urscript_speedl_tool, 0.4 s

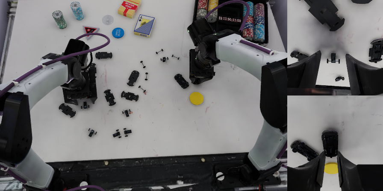R 196 783 384, 1 98 21, 100 0 -5, 28. L -212 786 300, -2 99 14, 99 0 14, 53. Camera 803, 0 93 37, 100 0 0

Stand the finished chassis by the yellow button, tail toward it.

speedl(in_tool([-0.001, 0.001, 0.001, 0.00, 0.00, 0.00]), a=5) # right
rq_move(255) # right
speedl(in_tool([0.003, -0.001, 0.001, 0.01, 0.02, -0.01]), a=5) # left
rq_move(89) # left
